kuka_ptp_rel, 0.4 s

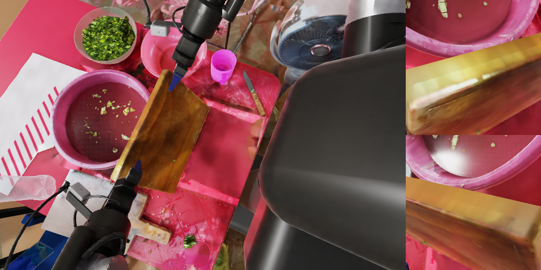R joints 77 -127 -69 -109 32 -34 79, 389 -193 231, 28 62 -73, 24 -78 -57, 98. L joints -30 58 -13 -122 79 71 50, 380 107 227, 32 -60 -73, -23 -80 55, 98. Camera 192 45 841, 8 -19 -98, -92 -40 0

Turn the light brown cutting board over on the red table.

R: PTP_REL {A1 -1.80, A2 -0.03, A3 -0.36, A4 1.20, A5 0.09, A6 -2.14, A7 1.38}
R: GRIP(95.0)
L: PTP_REL {A1 -2.95, A2 0.24, A3 0.24, A4 1.58, A5 1.60, A6 1.69, A7 -0.56}
L: GRIP(95.0)
